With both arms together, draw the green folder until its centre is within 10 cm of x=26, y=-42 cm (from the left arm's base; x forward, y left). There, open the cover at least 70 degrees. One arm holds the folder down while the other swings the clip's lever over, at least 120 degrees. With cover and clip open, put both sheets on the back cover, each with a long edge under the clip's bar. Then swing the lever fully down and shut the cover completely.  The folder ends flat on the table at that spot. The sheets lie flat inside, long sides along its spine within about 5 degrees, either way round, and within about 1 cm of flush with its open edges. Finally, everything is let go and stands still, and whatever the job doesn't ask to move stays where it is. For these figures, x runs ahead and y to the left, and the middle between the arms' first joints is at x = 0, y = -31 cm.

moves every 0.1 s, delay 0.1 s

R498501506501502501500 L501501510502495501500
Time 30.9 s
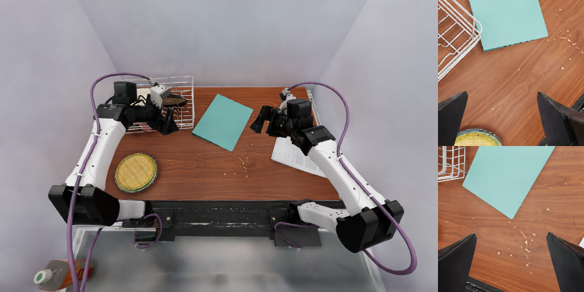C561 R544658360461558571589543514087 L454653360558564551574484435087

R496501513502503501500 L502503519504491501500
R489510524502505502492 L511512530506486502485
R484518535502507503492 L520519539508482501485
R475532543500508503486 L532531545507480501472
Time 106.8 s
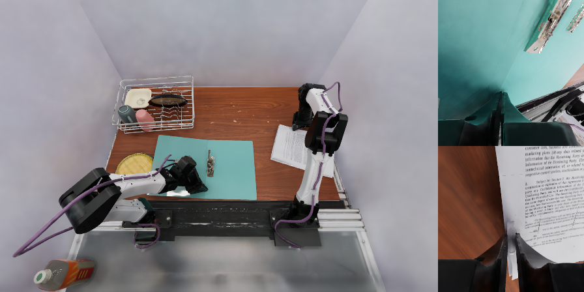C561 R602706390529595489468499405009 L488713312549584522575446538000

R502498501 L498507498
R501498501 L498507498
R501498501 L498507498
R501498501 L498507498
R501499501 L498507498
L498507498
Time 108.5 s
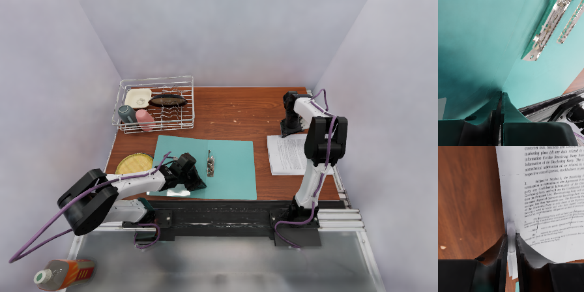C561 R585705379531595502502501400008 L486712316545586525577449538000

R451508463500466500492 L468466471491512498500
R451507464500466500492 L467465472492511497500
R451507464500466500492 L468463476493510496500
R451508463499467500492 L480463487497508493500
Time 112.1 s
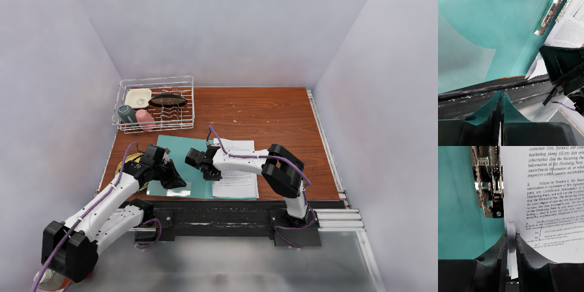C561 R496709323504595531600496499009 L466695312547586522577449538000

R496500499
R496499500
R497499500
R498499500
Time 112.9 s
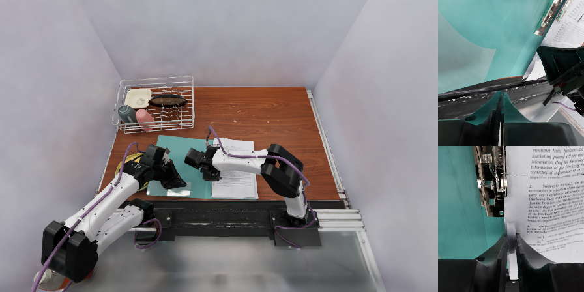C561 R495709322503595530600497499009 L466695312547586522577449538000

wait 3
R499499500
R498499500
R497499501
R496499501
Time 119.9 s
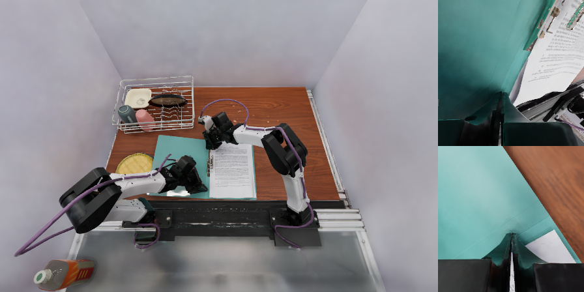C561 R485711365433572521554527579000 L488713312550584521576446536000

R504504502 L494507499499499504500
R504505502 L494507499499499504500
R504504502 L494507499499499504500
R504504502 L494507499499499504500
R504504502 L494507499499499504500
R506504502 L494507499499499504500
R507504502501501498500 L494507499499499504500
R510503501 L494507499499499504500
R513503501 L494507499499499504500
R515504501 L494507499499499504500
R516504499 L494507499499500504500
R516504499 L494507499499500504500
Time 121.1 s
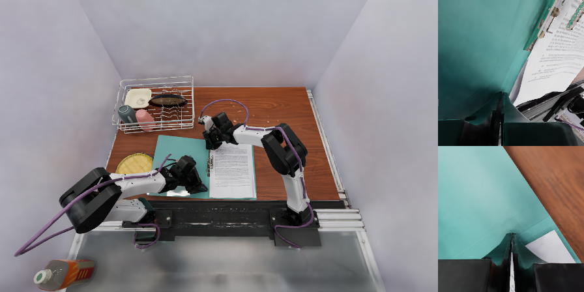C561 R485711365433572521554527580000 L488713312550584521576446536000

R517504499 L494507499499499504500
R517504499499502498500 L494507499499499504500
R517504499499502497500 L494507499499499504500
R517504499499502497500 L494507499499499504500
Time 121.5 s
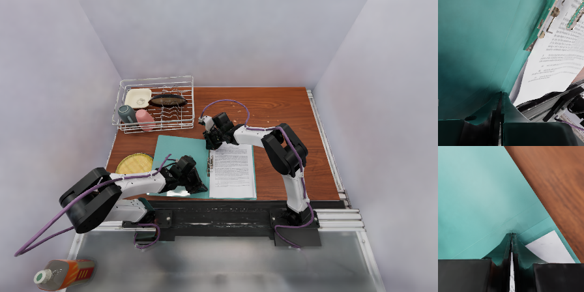C561 R485711365432571521553527580000 L488713312550584521576446536000

R517504499499502497500 L494507499499499504500
R517504499499502497500 L494507499499500504500
R516504498498502497500 L494507499499499504500
R508498501499502499500 L494507499499499504500
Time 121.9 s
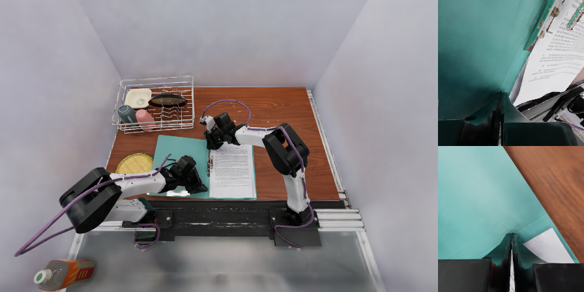C561 R487711365432570522553527580000 L488713312550584521576446536000

R499491504500502501500 L494507499499499504500
R490484505501503507500 L494507499499499504500
R484477506501504512500 L494507499499499504500
R483477504500506516500 L494507499499499504500
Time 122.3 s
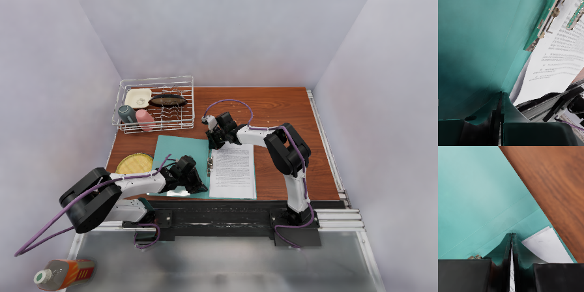C561 R489711366433571522554526580000 L488713312550584521576446536000

R481476502499507520500 L494507499499500504500
R482479499498506519500 L494507499499499504500
R483482496497504519500 L494507499499499504500
R485485494497501514500 L494507499499499504500
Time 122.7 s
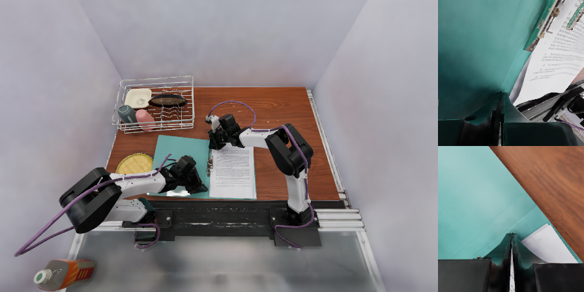C561 R489711366429565527559533574000 L488713312550584521576446536000

R487489492497499510500 L494507499499499504500
R487489492498498508500 L494507499499500504500
R487489492498497507500 L494507499499499504500
R487489493498497506500 L494507499499499504500
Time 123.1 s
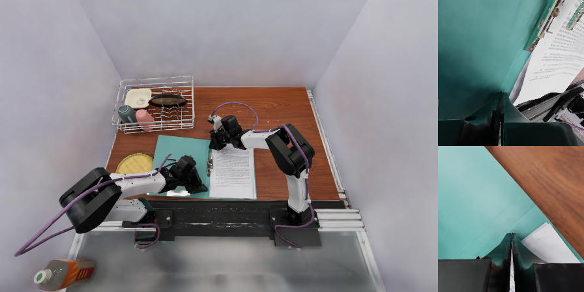C561 R489711366427562529560536572000 L488713312550584521576446536000

R487489493498497506500 L494507499499499504500
R487489493498497506500 L494507499499499504500
R487489493498497506500 L494507499499499504500
R489489495499497505500 L494507499499499504500
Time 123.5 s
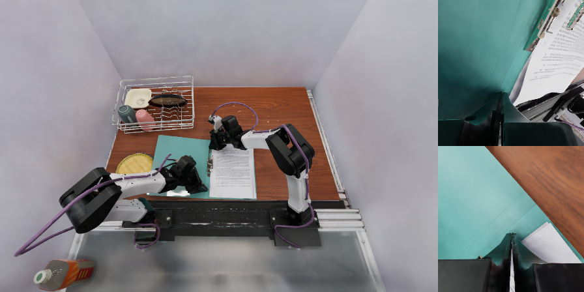C561 R489711366427562529559537571000 L488713312550584521576446536000

R490490496500498505500 L494507499499500504500
R491490498501498504500 L494507499499499504500
R492491500502499503500 L494507499499499504500
R494492502503499502500 L494507499499499504500
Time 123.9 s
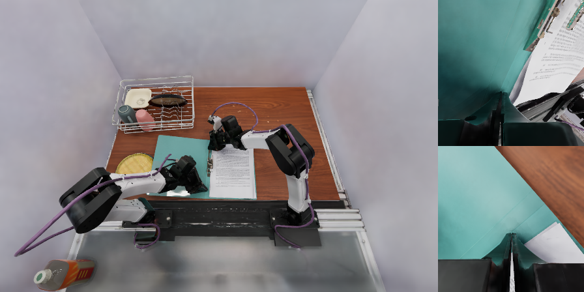C561 R488710364425561526557541571000 L488713312550584521576446536000

R496493503503500501500 L494507499499500504500
R498494504 L494507499499499504500
R499495504 L494507499499499504500
R500497504 L494507499499499504500
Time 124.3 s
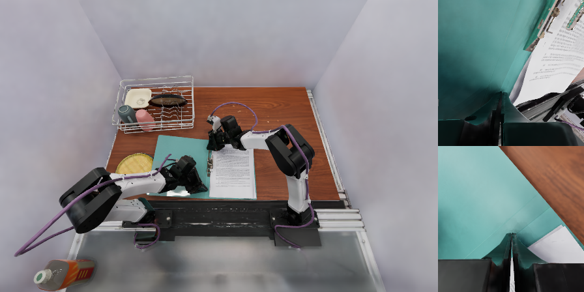C561 R487709364423559526556542572000 L488713312550584521576446536000

R500499503 L494507499499499504500
R500500503 L494507499499500504500
R500500503 L494507499499499504500
R500500503 L494507499499499504500
R500500503 L494507499499499504500
R500500502 L494507499499500504500
R500500503 L494507499499499504500
R500500502 L494507499499499504500
L494507499499499504500
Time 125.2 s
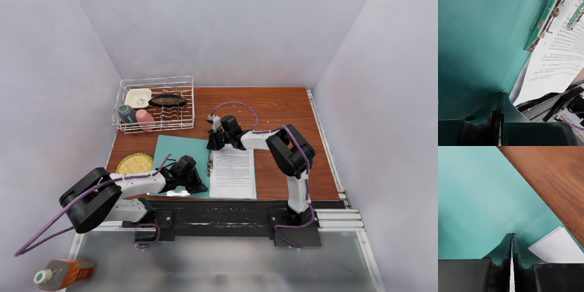C561 R486708364424559526556541572000 L488713312550584521576446536000

L494507499499499504500
L494507499499499504500
L494507499499499504500
L494507499499499504500
R500501496500500501500 L494507499499499504500
R500500493501501501500 L494507499499499504500
R501501486 L494507499499500504500
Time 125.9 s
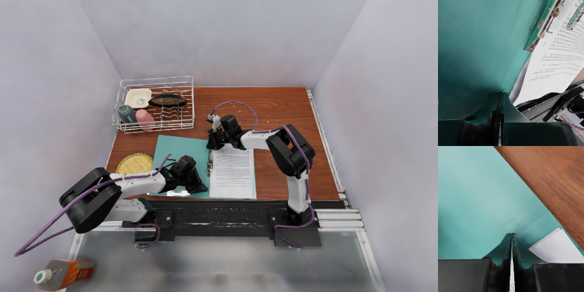C561 R486708365424558527556541572000 L488713312550584521576446536000

R503503478499501500500 L494507499499500504500
R505501471 L494507499499499504500
R505497469497502499500 L494507499499499504500
R504497463496501499500 L494507499499499504500
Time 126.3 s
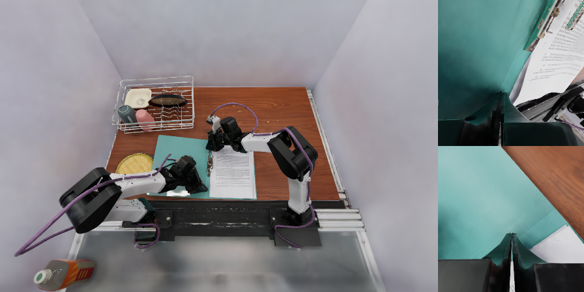C561 R486705362423556530557538573000 L488713312550584521576446536000

R503498457495501499500 L494507499499499504500
R503504454494501498500 L494507499499499504500
R505508454494502498500 L494507499499499504500
R505510459496502499500 L494507499499499504500
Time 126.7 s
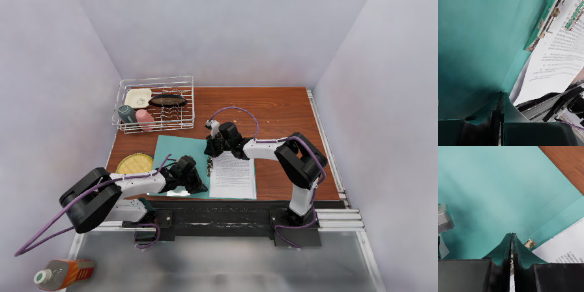C561 R484701351422556529555539574000 L488713312550584521576446536000

R506511461497503500500 L494507499499499504500
R506512465 L494507499499499504500
R506513469499502501500 L493507499499499504500
R506514474 L494507499499499504500
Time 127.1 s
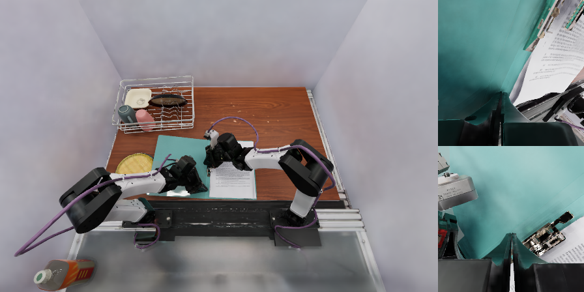C561 R484702340422557527555540573000 L488713312550584521576446536000

R506515478 L494507499499499504500
R507516483499501500500 L494507499499499504500
R508517487 L494507499499499504500
R509517491 L494507499499499504500
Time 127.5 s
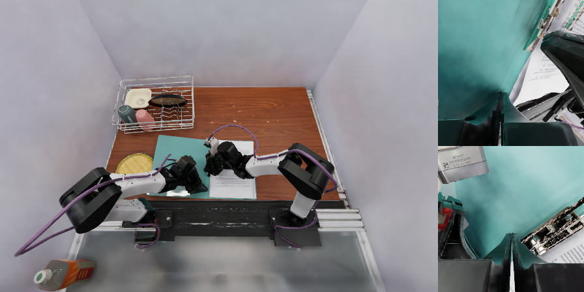C561 R485706332422556527554540574000 L488713312550584521576446536000

R510520491498501499500 L494507499499499504500
R510521490497501498500 L494507499499499504500
R510521491496501497500 L494507499499499504500
R510520491496501496500 L494507499499499504500
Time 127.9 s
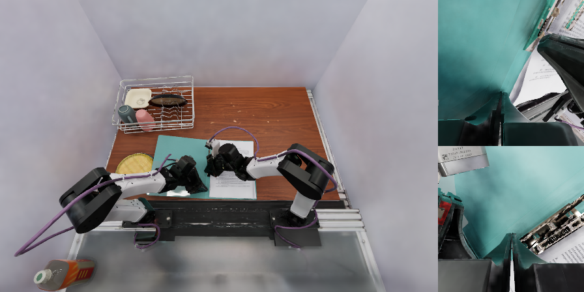C561 R485706332421555527554540575000 L488713312550584521576446536000

R510521492496501496500 L494507500499499504500
R510521492496501496500 L494507499499499504500
R510521492496501496500 L494507499499499504500
R507516494497501497500 L494507499499499504500
R504512496497501498500 L494507499499499504500
R501503498 L494506500500499503500
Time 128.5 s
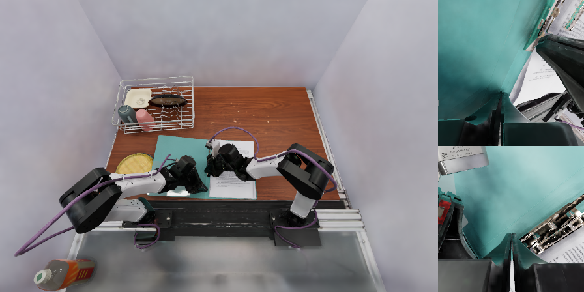C561 R485707332421555527554540574000 L488713312550584521576446536000

R497495501498500499500 L494504500500499503500
R507490496494501495500 L497494503504499500500
R517484491490501492500 L500483506507499496500
R525470488484506494500 L502474506509501494500
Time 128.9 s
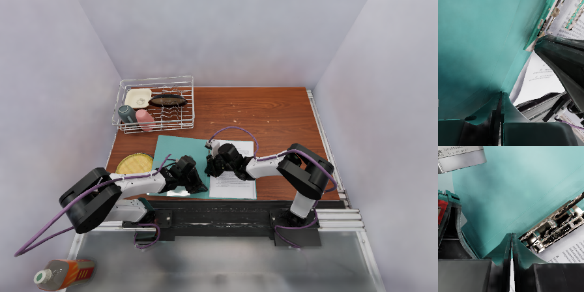C561 R486707331423558526555540573000 L487713312550584521576446536000

R529460489480511497500 L505465505510503491500
R525459493474518502500 L494467498506507494500
R522464495470522506500 L480472489501510498500
R521472493467523506500 L467467488500513499500
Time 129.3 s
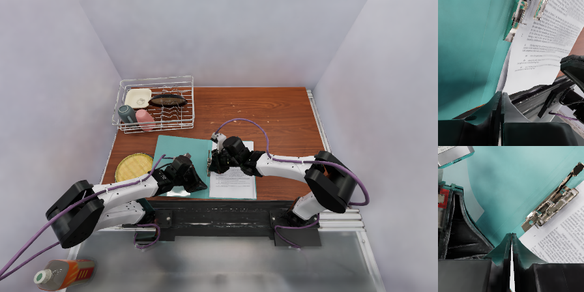C561 R492693330425561527562549561000 L487705313555579527573438530000

R521476491466523506500 L460459490501515497500
R522474491466523506500 L460452505511521494500
R521471491466523506500 L463451517520526492500
R520467493468522506500 L461463527528532493500
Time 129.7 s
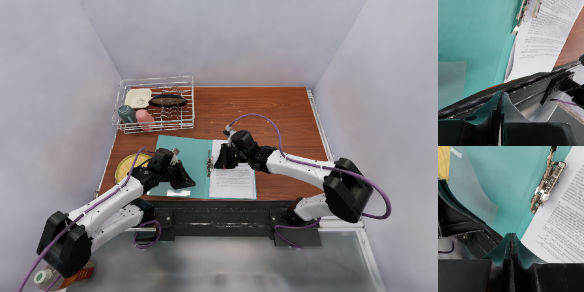C561 R498686329428564527569566530000 L474696315558577528573436524000

R519464494470521505500 L460472532533537495500
R509457499478515504500 L455478537535539496500
R501451504486509503500 L451479541537539496500
R493456506494504503500 L447477544538538495500
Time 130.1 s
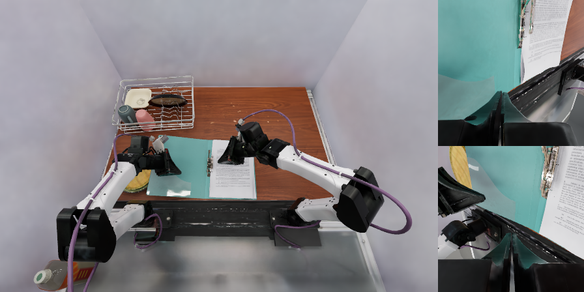C561 R502673330430565528568573502000 L458692326564571529575434496000

R492466507498501503500 L443473548539537494500
R497488502497500501500 L439473551538536494500
R500502500495500499500 L437474554537534494500
R501506499495500498500 L438482555534529495500
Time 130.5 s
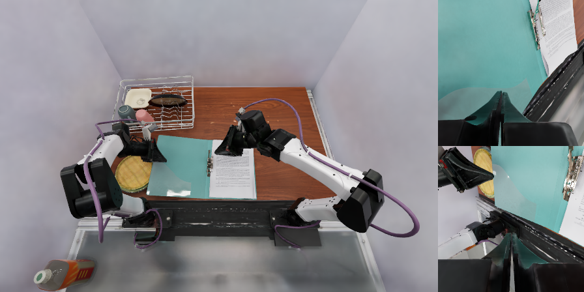C561 R499661333427561530565576502000 L441690339572564526569439461000

R501506499495499499500 L440490555532523496500
R501504499496499499500 L455507543524514496500
R500503500496499500500 L472519529515507496500
R500502500497500500500 L489517514507502494500
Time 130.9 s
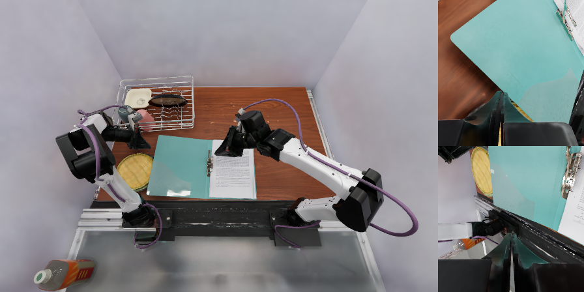C561 R499662332428563529565576500000 L421694356576559525559451436000

L494511511504499493500
L495499511505498495500
L495491511506497496500
L497487511507498496500
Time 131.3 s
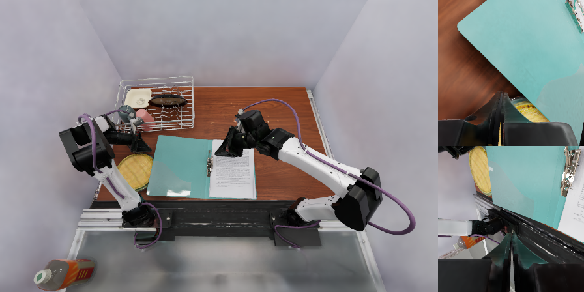C561 R499662332428563527566575499000 L419702356578558522557449435000

L497486510506498496500
L498486510506498496500
L498486509506497495500
L499487508505497495500
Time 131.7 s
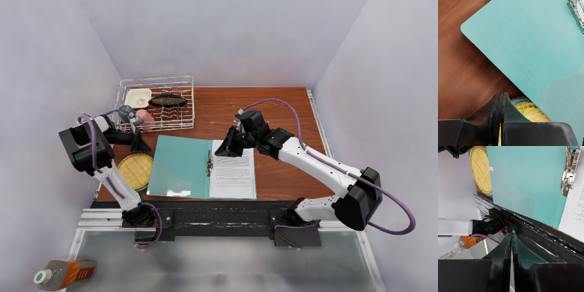C561 R499662332428563527565576498000 L419701357578558524557450434000

L500490504503498496500
L502493502501499497500
L503495500
L502498498
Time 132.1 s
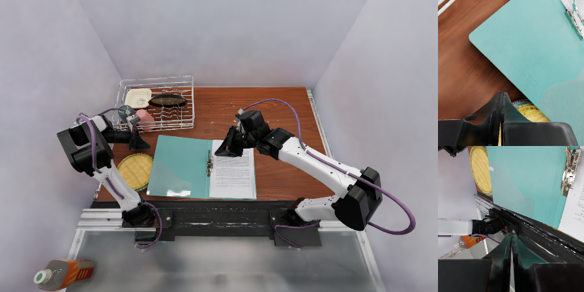C561 R499662332428563527565576498000 L418699359579554528557451434000

L501499498
hold
hold
hold
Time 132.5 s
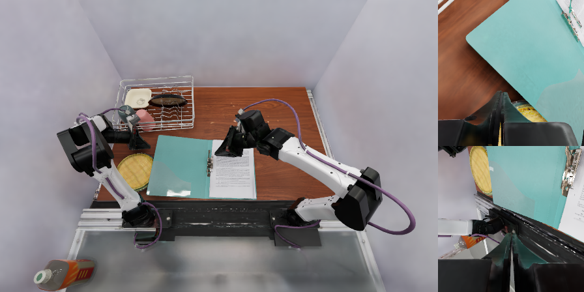C561 R499662332428563527565576498000 L419698358580553528556450434000

hold
R497501506507495500500 L502494496498500500500
R494502512514490500500 L504487492496500499500
R490511527524483498500 L505475491495497500500
R485521539532477496500 L506464493495494502500
R482534552539472493500 L514467492492486504500
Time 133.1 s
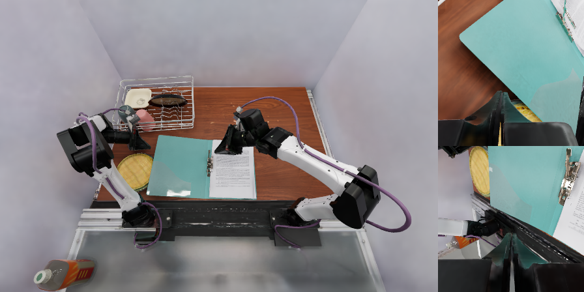C561 R498664336426561528566574511000 L420696357581553527556447436000

R480541560543468491500 L523477491488480506500
R479543563543468491500 L540496480480473505500
R479542564542469492500 L551511475475470504500
R480538554535474494500 L557518470471466504500
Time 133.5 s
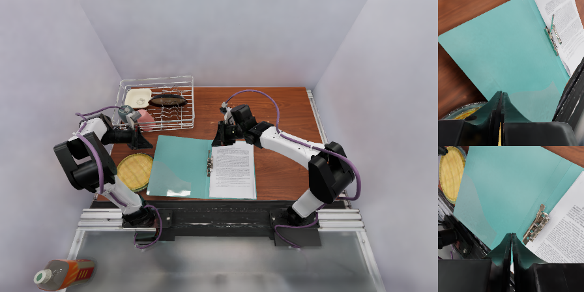C561 R494680353425560528565559548000 L429687351574558533566443451000

R482534545528479496500 L557519470471463504500
R483529529519486499500 L556519472473461505500
R485526518513492501500 L556520472473459505500
R486526507508495502500 L555520474475460505500
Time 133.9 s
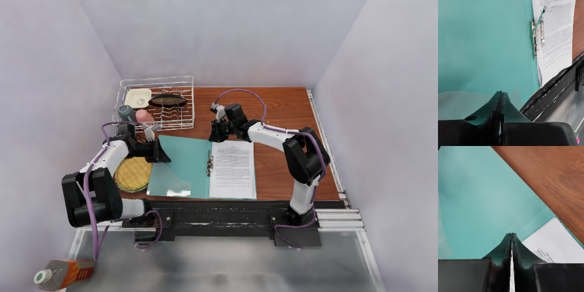C561 R490692366424559528558543569000 L450691336565570530575436485000

R487529501505497502500 L554520476477461505500
R490537495503498501500 L552518480480463504500
R492545488500498499500 L550517483483464504500
R496544483497497497500 L549515488487469502500
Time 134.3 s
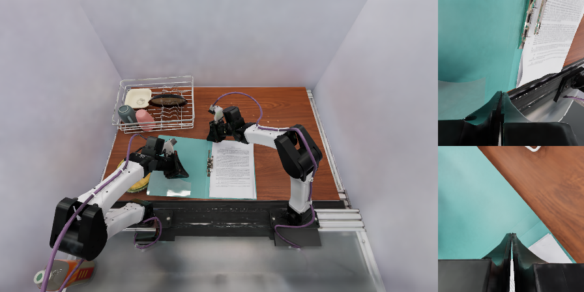C561 R487698369422555530556540572000 L470696321555580523579441517000

R499537483496498496500 L551513489491474501500
R501524487498499497500 L542517497497481499500
R501517489 L534522503502488498500
R501515490 L520528510504491498500
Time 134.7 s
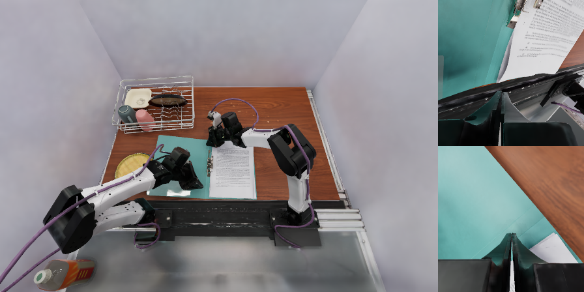C561 R486705367422557528556541572000 L485700311550585517578447533000

R501515490 L513530512506494498500
R502516490498499497500 L508525512506496499500
R502516490498499497500 L506520511506496499500
R502515491498499497500 L506514512507496499500
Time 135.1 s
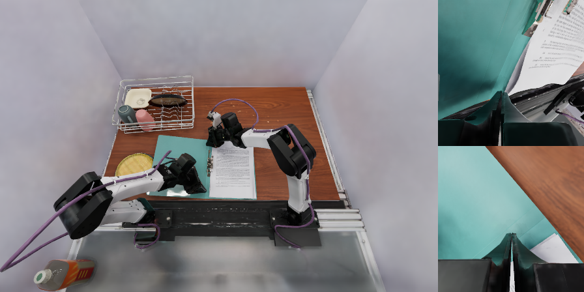C561 R486706366422556528556541572000 L487709310548586515579450536000

R502512493 L505513511507496499500
R502506497 L502513508505496500500
L500513507504496501500
R500498502 L500509507505496501500
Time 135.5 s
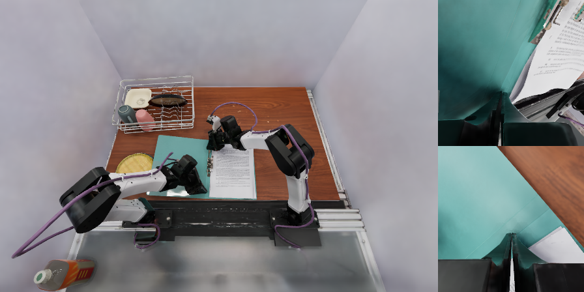C561 R486709364424559526556541572000 L487712310548586515579450536000

R500498502 L500508508505496501500
R500498502 L499507507505496501500
R500498502 L499508507504496501500
R500498501 L499508507504496501500
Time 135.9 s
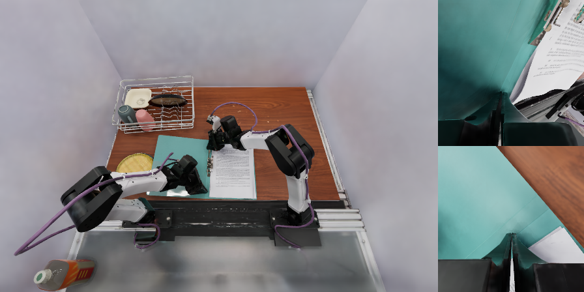C561 R486709364424559526556541572000 L488713310549586515578449536000

R500498501 L499508507504496501500
R500498501 L498507506504496502500
R500498501 L496507505504497503500
L495507504503497503500
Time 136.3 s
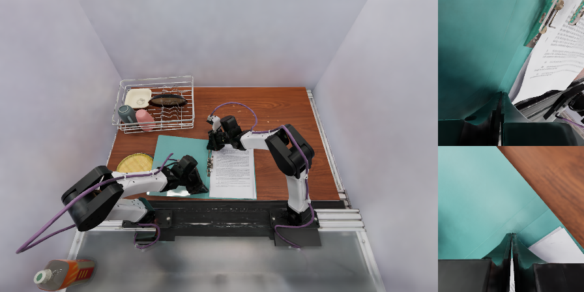C561 R486709364424559526556541572000 L489713311550585517577447536000

R500498501 L494507503502497503500
R500498501 L494507503502497504500
R500498501 L493507503502498504500
L493507503502498504500
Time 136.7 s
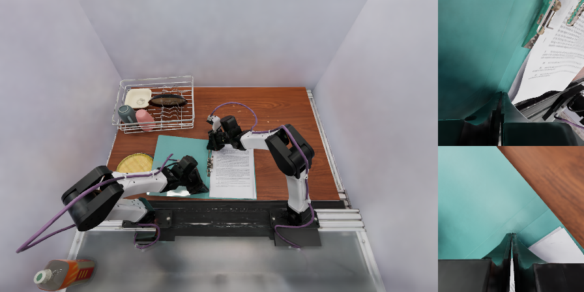C561 R486709364424559526556541572000 L489713311551584518576446536000

R499498498501501501500 L493507502502498504500
R499497494501502502500 L493507502502498504500
R500499487 L493507503502498504500
R502500479499502500500 L493507502502498504500
R499490475 L493507502502498504500
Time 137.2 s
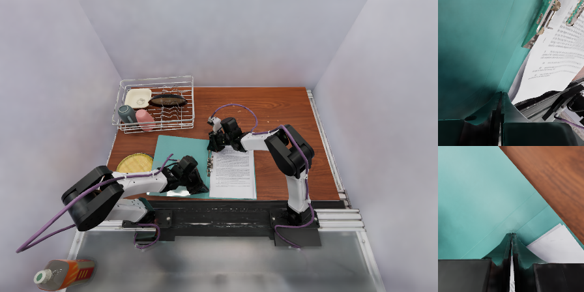C561 R487711363424559527556540572000 L489713311551584518576446536000

R498485471 L493507502502498504500
R497479470 L493507502502498504500
R496475470499503502500 L493507502502498504500
R495478465499502502500 L493507502501498504500
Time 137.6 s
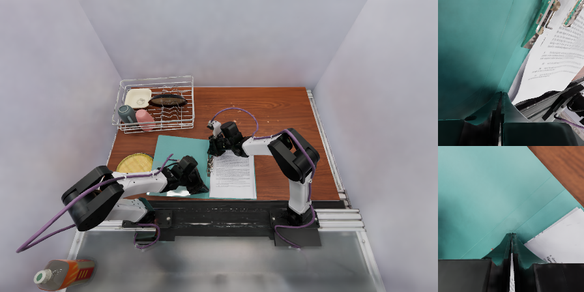C561 R488708356424559528557539572000 L489713311551584518576446536000

R494483461499502503500 L493507502501498505500
R495490459499502503500 L493507502501498505500
R495494460499502503500 L493507502501498505500
R495497464499502503500 L493507502501498505500
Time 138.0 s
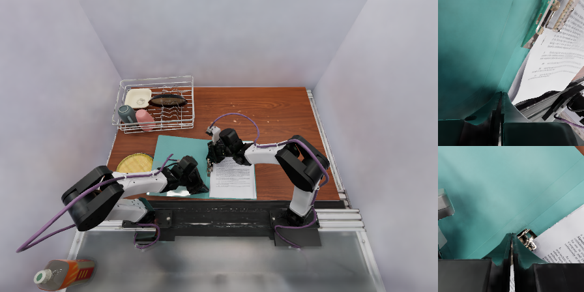C561 R487705345424559529557538573000 L489713311551584518576446536000

R496499467499501503500 L493507502501498505500
R499502472499501503500 L493507502501498505500
R501505474 L493507502501498505500
R502508480 L493507502501498505500
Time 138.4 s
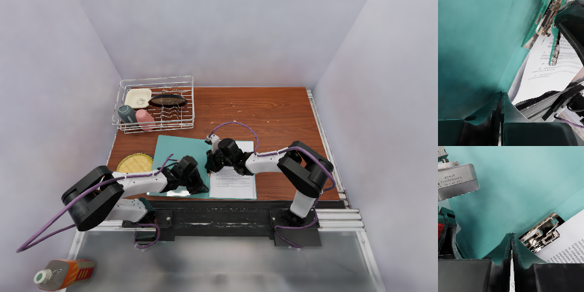C561 R486706336423557528555539574000 L489713311551584518576446536000

R503509485498501501500 L493507502501498505500
R503508490 L493507502501498505500
R504510493 L493507502501498505500
R505511492498501499500 L493507502501498505500
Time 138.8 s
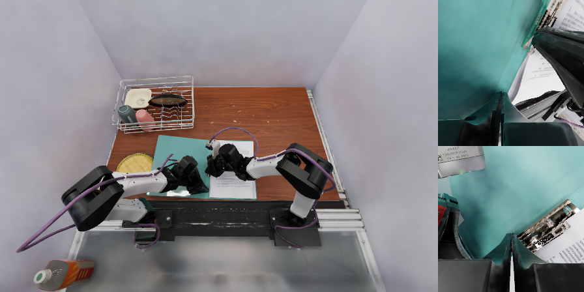C561 R486708332422556527554539574000 L489713311551584518576446536000

R506513491497501498500 L493507502501498505500
R506513492496501497500 L493507502501498505500
R506513492496501497500 L493507502501498505500
R505513492496501496500 L493507502501498505500
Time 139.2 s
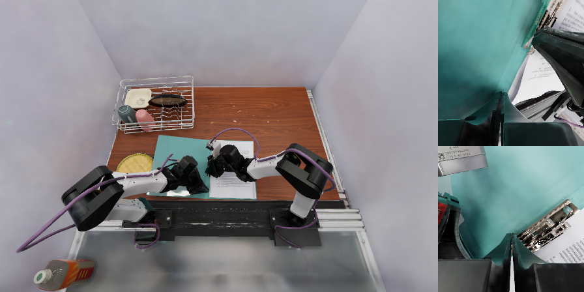C561 R486708332421555528553540575000 L489713311551584518576446536000

R505513492496501496500 L493507502501498505500
R506513492496501496500 L493507502501498505500
R506513492496501496500 L493507502501498505500
R506513492496501496500 L493507502501498505500
R506513493496501497500 L493507502501498505500
R506512494496501497500 L493507502501498505500
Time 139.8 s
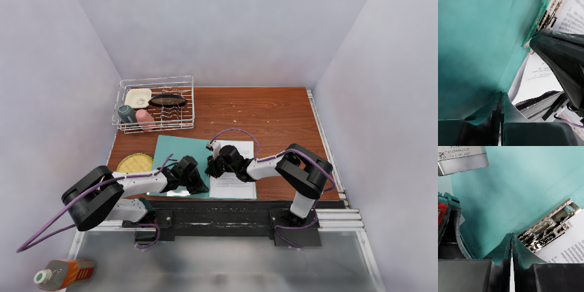C561 R486708331421555528554540574000 L489713311551584518576446536000

R507512494496500496500 L493507502501498505500
R507511495497500496500 L493507502501498505500
R507511495497500496500 L493507502501498505500
R507511495497500496500 L493507502501498505500
